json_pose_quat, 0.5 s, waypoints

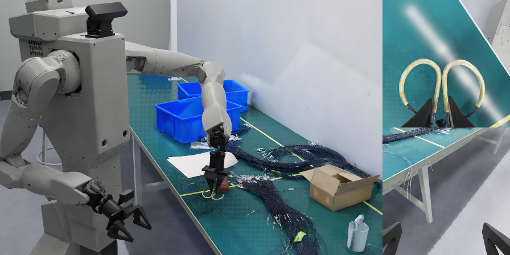R 453 -260 117, 93 -2 -36, -1 -100 3, 89. L 485 171 78, 2 -17 -98, -97 -24 2, 18. Base. Camera 1238 -1206 915, -50 80 -34, 85 53 0
{"right": {"position": [0.453, -0.260, 0.117], "rotation": [0.016, 0.825, 0.003, 0.564], "gripper": 0.089}, "left": {"position": [0.485, 0.171, 0.078], "rotation": [0.062, 0.786, -0.611, 0.061], "gripper": 0.018}, "base": [0.000, 0.000, 0.000]}

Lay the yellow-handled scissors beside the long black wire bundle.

{"right": {"position": [0.453, -0.260, 0.116]}, "left": {"position": [0.533, 0.215, 0.077], "rotation": [0.045, 0.812, -0.579, 0.063], "gripper": 0.000}}
